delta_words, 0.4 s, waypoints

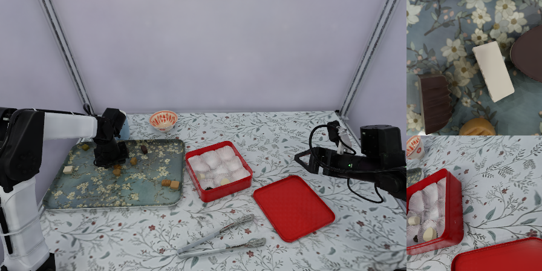R 287 507 468, -51 52 69, 84 48 26, 92. L -328 639 586, -13 94 30, 92 1 38, 28. Camera 667, -2 66 75, 100 3 0

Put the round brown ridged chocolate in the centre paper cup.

R right 0 tipaway 0 L right 25 up 77 cw 3 tipright 1 close 1
